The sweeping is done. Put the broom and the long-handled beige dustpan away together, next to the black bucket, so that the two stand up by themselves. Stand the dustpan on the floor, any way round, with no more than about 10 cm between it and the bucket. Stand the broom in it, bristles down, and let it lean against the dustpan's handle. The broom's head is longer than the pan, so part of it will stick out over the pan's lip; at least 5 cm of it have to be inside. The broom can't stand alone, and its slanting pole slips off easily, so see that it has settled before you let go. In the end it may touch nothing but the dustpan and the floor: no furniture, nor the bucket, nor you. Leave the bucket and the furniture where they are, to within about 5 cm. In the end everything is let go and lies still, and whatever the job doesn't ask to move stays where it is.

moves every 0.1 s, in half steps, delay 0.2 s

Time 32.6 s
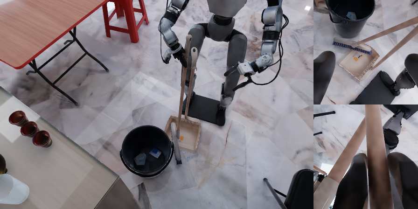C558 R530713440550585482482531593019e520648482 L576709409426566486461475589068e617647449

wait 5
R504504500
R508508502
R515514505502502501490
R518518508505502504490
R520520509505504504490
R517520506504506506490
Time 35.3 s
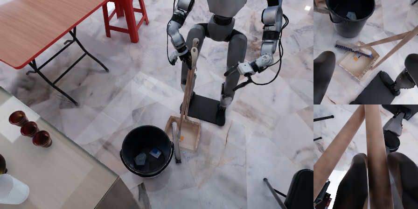C558 R538720442547586480486529595019e527653486 L576709409426566486461475589068e617647449

hold
hold
R499502502501500498514
R499502502501500498509
R501502503500500500506
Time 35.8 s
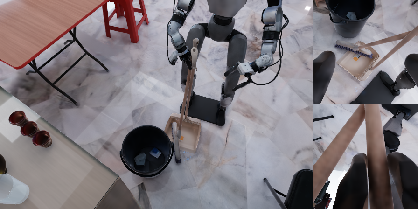C558 R538720442547586481485529595019e527653486 L576709409426566486461475589068e617647449

R500498496
R498496495
hold
R501500498501500498511
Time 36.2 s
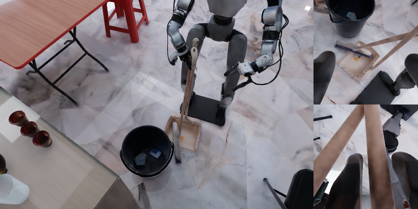C558 R538720443547587481485528595028e527653486 L576709409426566486461475589068e617647449

R501500498500500500511
R502500501500500500507
hold
hold
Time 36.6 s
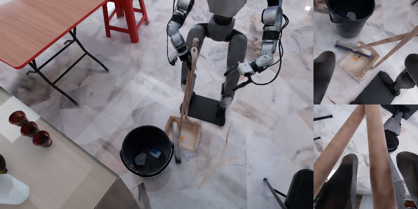C558 R538720443547586482485528595038e527653485 L576709409426566486461475589068e617647449

hold
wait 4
R490494502
R479490503
R458484505499500502500
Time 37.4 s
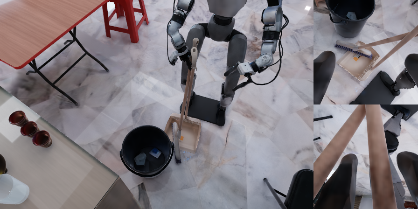C558 R538720443547587481485528595038e527653486 L576709409426566486461475589068e617647449

R443480504499502506500
R433480502498504510500
R422482497494504513500
R420488500496504514513
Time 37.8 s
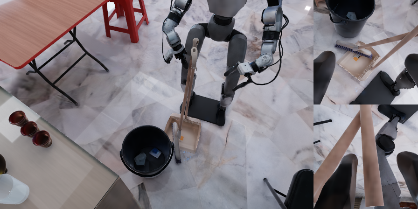C558 R530718444544588482486527595038e523651486 L576709409426566486461475589068e617647449

R428492502499504513513
R451496506500502509525
R460496506498502508519
R476498504499500506510
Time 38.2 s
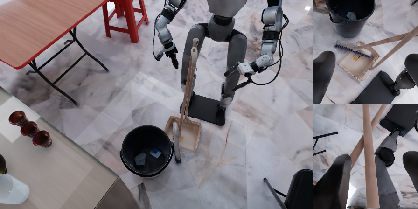C558 R517716444537590478487529595054e518647485 L576709409426566486461475589068e617647449

R487498499
R492498498
R492498498
R492498498
